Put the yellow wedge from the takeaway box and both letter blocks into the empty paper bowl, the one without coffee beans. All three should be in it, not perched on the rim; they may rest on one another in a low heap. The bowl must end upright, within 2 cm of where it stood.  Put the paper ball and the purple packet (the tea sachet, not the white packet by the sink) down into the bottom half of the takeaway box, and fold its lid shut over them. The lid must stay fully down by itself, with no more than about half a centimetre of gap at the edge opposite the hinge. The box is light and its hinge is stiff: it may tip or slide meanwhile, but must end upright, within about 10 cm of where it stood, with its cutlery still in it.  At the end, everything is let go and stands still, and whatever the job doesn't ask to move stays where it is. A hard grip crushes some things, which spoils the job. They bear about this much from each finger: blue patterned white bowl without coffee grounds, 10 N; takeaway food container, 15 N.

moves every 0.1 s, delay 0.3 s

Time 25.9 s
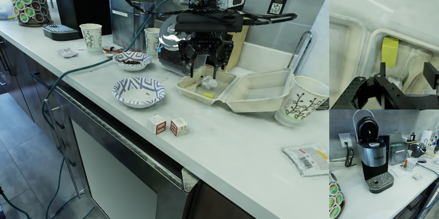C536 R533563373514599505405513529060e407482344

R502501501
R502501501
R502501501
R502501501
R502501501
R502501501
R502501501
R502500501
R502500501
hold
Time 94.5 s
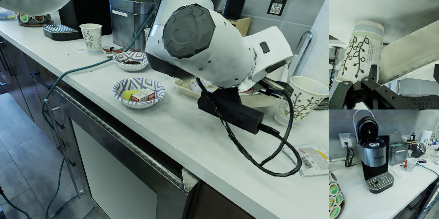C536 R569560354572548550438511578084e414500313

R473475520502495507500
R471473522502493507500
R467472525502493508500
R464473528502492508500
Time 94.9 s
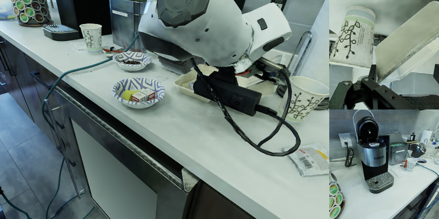C536 R565552358570549552436510576084e412491311

R462475530502492508500
R460477531502492509500
R459481533502494509500
R459483534502495509500
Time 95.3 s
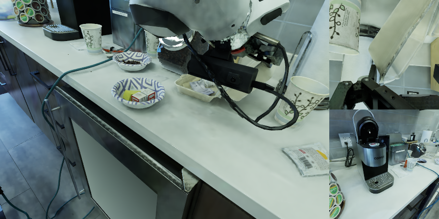C536 R559543363565551556432508573084e408483311

R458487535500497508500
R457489535499498507500
R457493535498499507500
R457496534498500506500
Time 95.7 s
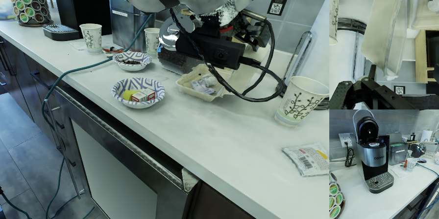C536 R551537371560553559428504570084e404474312

R459499533497500505500
R460501533497501505500
R475485519498501504480
R488468505499501503480
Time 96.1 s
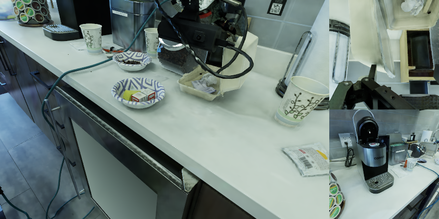C536 R541535381556557560427501568084e399466314

R509467489502500506460
R520475480503498510460
R528485479504496512468
R526492488504497509477
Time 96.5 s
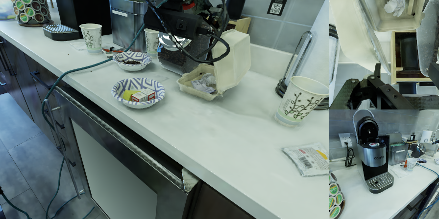C536 R534532385554560558427500568068e395461317

R527497496504497508460
R526500502504497508464
R526501503504497507469
R525501502503497506474
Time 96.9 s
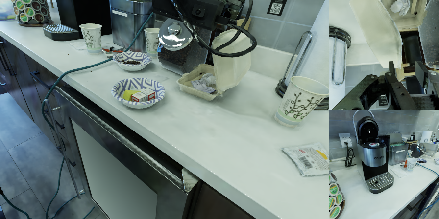C536 R538527376548563561426492567034e395461316

R523501502503498505483
R521501502502498505492
R519501502502498505500
R518501502502498505500
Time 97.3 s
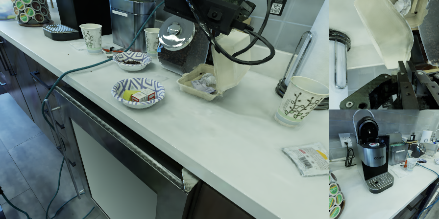C536 R542528374543564564425485565004e399466316

R518501502502498504500
R516502502501499504500
R514502503500499503500
R511503505
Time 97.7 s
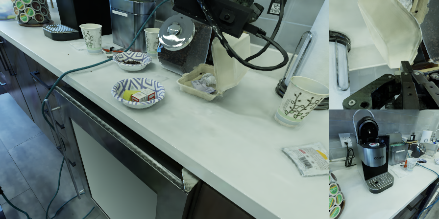C536 R545527372539564566425481563000e402470315

R509502506
R507502506
R507503505
R507501503
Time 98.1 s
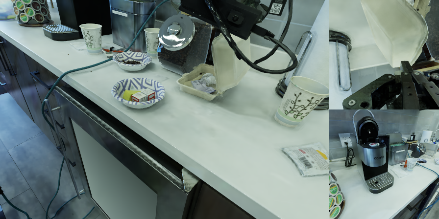C536 R547527372538564567424480562000e404473316

R508497500
R507493498
R505492497
R502493497
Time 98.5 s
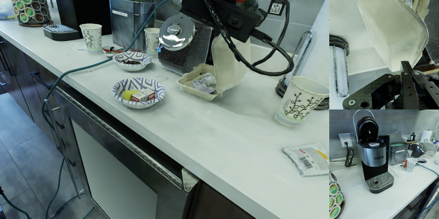C536 R547530374536565567424478562000e406475317

R500497499
hold
R498501501
R498501501
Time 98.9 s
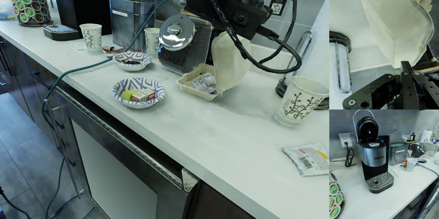C536 R549528373537565567425479562000e406477317

R498501500
R498501500
R498501499
R498501499
R498501499
R498501500
R498501500
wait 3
R499499499
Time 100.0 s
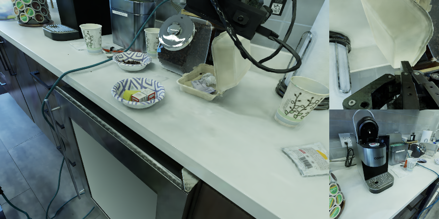C536 R549528373537565567425479562000e406477317

R499498499
R510508494506501497500
R521517490511502494500
R523518491512502493500
R522526493511502493500
R520529498510501494500
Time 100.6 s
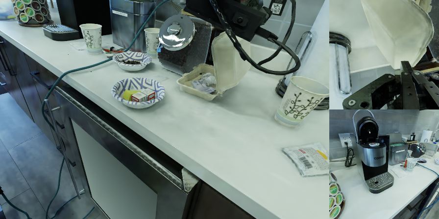C536 R549529372537564567425478562000e407477316

R509525507505499495500
R500521513502498496500
R487512521496496496500
R475507527490494497500
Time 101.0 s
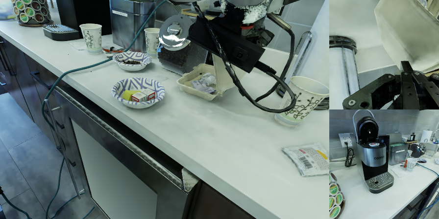C536 R552538369540559570425477562000e409482314

R467506530487492496500
R462507530484491496500
R461514526483491496500
R462521522483493495500
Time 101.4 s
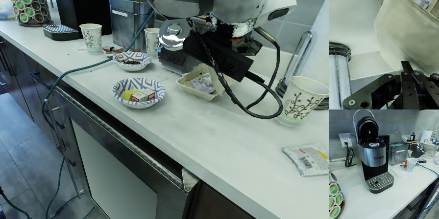C536 R549544375538560570422480559000e409482315

R467527517484496496500
R472528512486498497500
R478525509488499498500
R486515504492500499500
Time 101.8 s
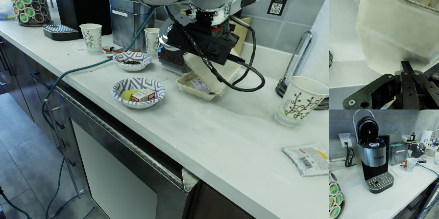C536 R539547385534569564417490555000e405474319

R491512503494500499500
R494510502495501500500
R495510503495501500500
R496509505496501500500
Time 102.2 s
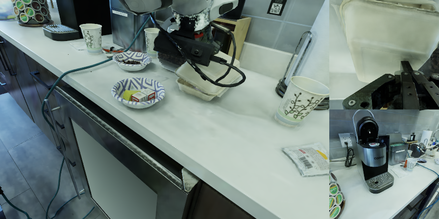C536 R532555388533575557416496554000e403470322

R498506506497501499500
R499505506497501499500
R499506505497501499500
R499506505497501499500
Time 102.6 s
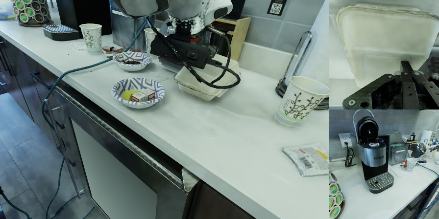C536 R530559388532577555416497554000e403470323

R499506506497501499500
R500503506
R499503505
R499503505
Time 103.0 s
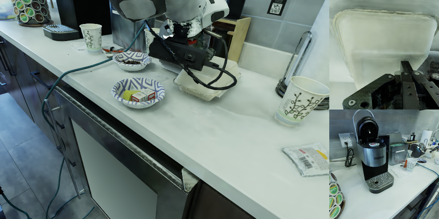C536 R530561388533578553416498554000e403470324

R499503505
R500503505
R500503505
R500503504
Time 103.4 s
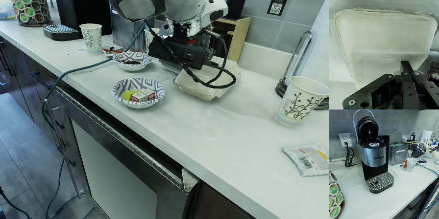C536 R530561389533578553416499554000e403469325

R499503504
R499503502
R499503501
R499503501
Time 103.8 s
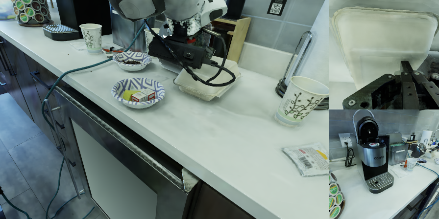C536 R530561389534579552416500555000e403469325

R499503500
R497492494500500501514
R494480488500500501509
R487470476500500501533
R482460465500500501524
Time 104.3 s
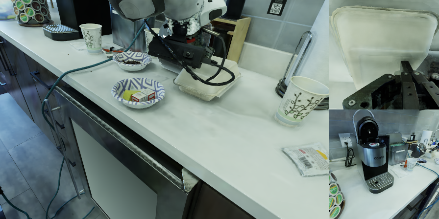C536 R530561390534579551416500555001e402469325

R475453457501499501540
R470450455502499501540
R467451456502498500540
R465453458502497500540
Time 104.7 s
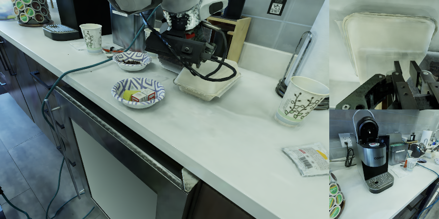C536 R528557383535580549417501556024e399465324

R472464473502496500540
R480475488502496500534
R488483501503496499525
R493488508503496499517
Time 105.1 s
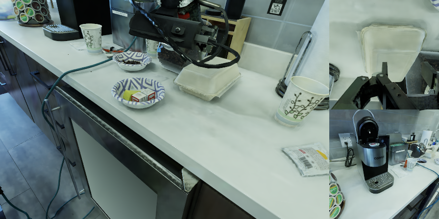C536 R521545369535580549418501558059e390455319

R496489508504497499508
R499487506504497498500
R499487504503497498500
R499490501
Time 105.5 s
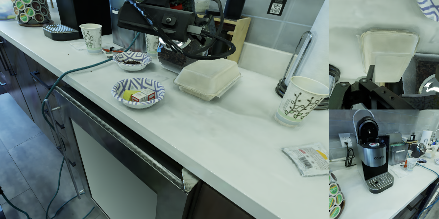C536 R517543366533581548418500557088e385452319

R500494501
R500498501
hold
hold
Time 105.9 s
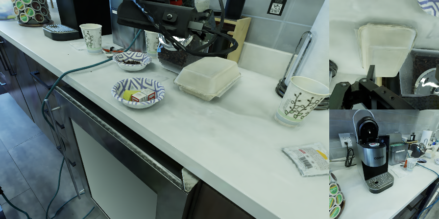C536 R517540367534579551416500555088e385451318

hold
R501501500
R501501500
R501501500
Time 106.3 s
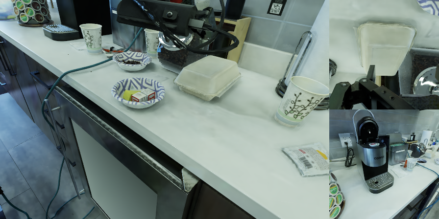C536 R517540367533579551416500554088e384451318

R501501500
R501501500
R501501500
R501501500
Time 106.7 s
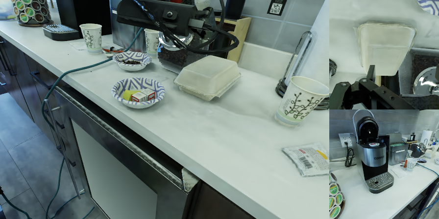C536 R517540367533579551416500554088e384451318

R501501500
R501501500
hold
hold
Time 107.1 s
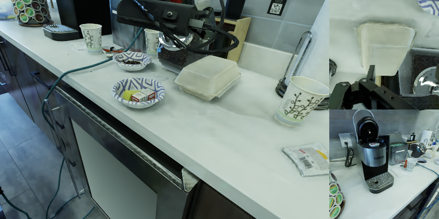C536 R517540367533579551416500554088e384451318

hold
hold
hold
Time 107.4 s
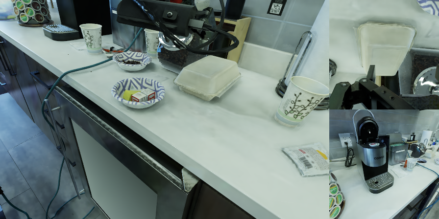C536 R517540367533579551416500554088e384451318

hold
hold
hold
hold
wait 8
done
